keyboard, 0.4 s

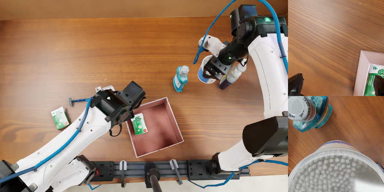R 249 584 298, -17 98 9, 62 3 79, 79. L -114 655 132, -22 96 16, 91 14 40, 81. Camera 787, 0 95 30, 100 0 0

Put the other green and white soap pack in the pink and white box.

R> a15 r12 s40 q8 x14 L> a47 f2 w4 k2 q1 l3
